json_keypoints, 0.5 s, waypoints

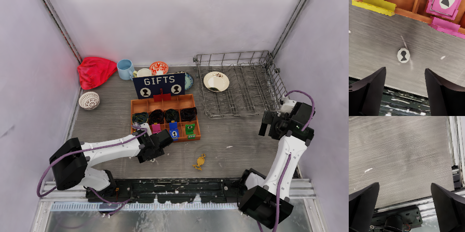R 191 -402 197, 55 -15 -82, -25 -97 1, 80. L 148 119 66, 38 13 -91, 37 -93 2, 58. Camera -167 -5 978, 50 1 -87, -1 -100 -2
{"right": {"points": [125.0, -384.4, 295.6, 203.4, -354.0, 196.6, 178.3, -450.4, 197.2]}, "left": {"points": [101.5, 103.4, 175.5, 161.9, 82.7, 66.6, 133.1, 155.3, 64.9]}}

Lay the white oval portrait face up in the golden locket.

{"right": {"points": [125.0, -384.4, 295.6, 203.3, -354.1, 196.6, 178.3, -450.2, 197.2]}, "left": {"points": [102.4, 103.5, 170.2, 162.2, 86.4, 60.6, 133.2, 158.5, 61.0]}}
